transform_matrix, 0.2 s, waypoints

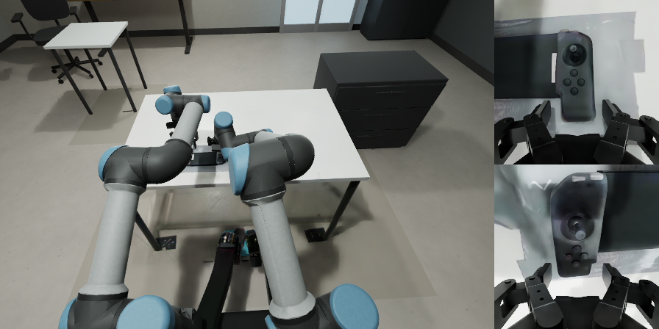R 781 102 30, 41 12 -91, 0 99 13, 62. L 790 274 27, -38 -11 -92, 0 99 -13, 62. Camera -115 9 894, 66 -3 -75, -5 -100 -1
right matrix: -0.913 -0.003 0.407 0.781 0.049 0.992 0.117 0.102 -0.404 0.126 -0.906 0.030; gripper: 0.062
left matrix: -0.924 0.002 -0.381 0.790 0.050 0.992 -0.115 0.274 0.378 -0.125 -0.917 0.027; gripper: 0.062

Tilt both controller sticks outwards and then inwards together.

right matrix: -0.913 -0.004 0.408 0.781 0.047 0.992 0.115 0.101 -0.405 0.124 -0.906 0.030
left matrix: -0.926 0.000 -0.377 0.791 0.047 0.992 -0.115 0.275 0.374 -0.125 -0.919 0.030
